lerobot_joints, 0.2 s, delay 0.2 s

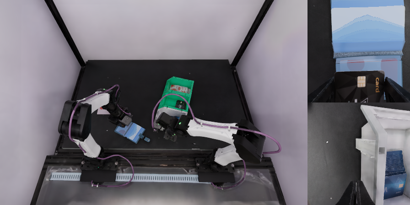R joints 63 82 48 -39 12 -16, 166 -61 85, 32 17 -93, 93 -25 28, 0. L joints -11 96 55 -55 20 111, 229 197 50, -17 -32 -93, -86 51 -2, 52. Camera -182 -3 965, 51 3 -86, 2 -100 -2
{"right_j1.pos": 62.7, "right_j2.pos": 81.6, "right_j3.pos": 48.4, "right_j4.pos": -38.8, "right_j5.pos": 11.6, "right_j6.pos": -16.2, "right_grip.pos": 0, "left_j1.pos": -11.2, "left_j2.pos": 96.3, "left_j3.pos": 54.9, "left_j4.pos": -55.2, "left_j5.pos": 20.3, "left_j6.pos": 110.7, "left_grip.pos": 60}

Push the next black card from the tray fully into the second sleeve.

{"right_j1.pos": 62.6, "right_j2.pos": 81.9, "right_j3.pos": 48.9, "right_j4.pos": -40.0, "right_j5.pos": 11.5, "right_j6.pos": -15.8, "right_grip.pos": 0, "left_j1.pos": -11.0, "left_j2.pos": 99.4, "left_j3.pos": 51.6, "left_j4.pos": -51.9, "left_j5.pos": 21.4, "left_j6.pos": 111.3, "left_grip.pos": 55}
